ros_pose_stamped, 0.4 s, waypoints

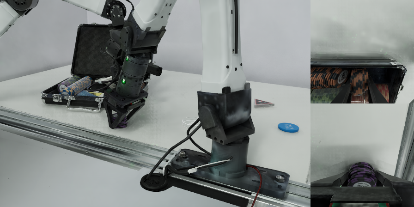R 123 -80 14, 3 34 -94, -99 11 0, 44. L 295 -3 41, 4 -14 -99, -96 -29 0, 28. Camera -497 -514 318, 84 44 -32, 47 -88 1
right_pose: {position: {x: 0.1233, y: -0.0798, z: 0.0142}, orientation: {x: -0.658, y: 0.733, z: 0.116, w: 0.128}}
right_gripper: {position: 0.0443}
left_pose: {position: {x: 0.2952, y: -0.0025, z: 0.0406}, orientation: {x: 0.801, y: -0.594, z: 0.060, w: 0.043}}
left_gripper: {position: 0.0282}

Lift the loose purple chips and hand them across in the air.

right_pose: {position: {x: 0.1204, y: -0.0845, z: 0.0063}, orientation: {x: -0.659, y: 0.735, z: 0.113, w: 0.116}}
right_gripper: {position: 0.0000}
left_pose: {position: {x: 0.2972, y: -0.0052, z: 0.0309}, orientation: {x: 0.801, y: -0.594, z: 0.065, w: 0.043}}
left_gripper: {position: 0.0432}
